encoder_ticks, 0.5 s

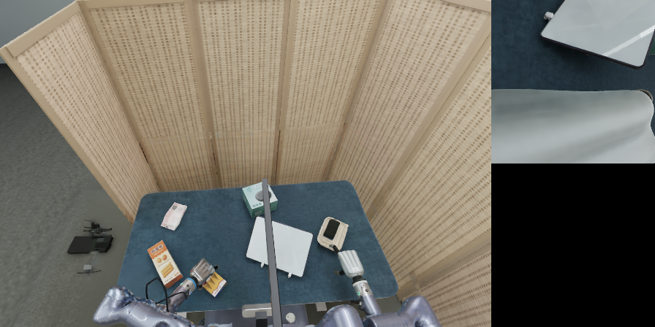R joints 6 -74 0 -87 -90 86 -11, 321 -358 158, 34 55 -76, 87 12 48, 100, tips -31 73 135, -39 161 137, -45 75 100, -54 73 77, -71 74 70. L joints -30 -74 2 -101 78 51 46, 292 240 48, -4 -6 -100, 80 -60 0, 98, tips -1 74 137, 9 159 147, 22 79 88, 35 79 70, 53 83 64. Camera -86 28 1276, 68 1 -74, -2 -100 -3
2118,1207,2049,1053,1026,3026,1926,100,-31,73,135,-39,161,137,-45,75,100,-54,73,77,-71,74,70,1708,1206,2076,897,2936,2623,2574,98,-1,74,137,9,159,147,22,79,88,35,79,70,53,83,64

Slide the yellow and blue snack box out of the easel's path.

2118,1207,2049,1053,1026,3026,1926,100,-31,73,135,-39,161,137,-45,75,100,-54,73,77,-71,74,70,1710,1168,2079,948,2948,2623,2558,98,-1,74,137,9,159,147,22,79,88,35,79,70,53,83,64
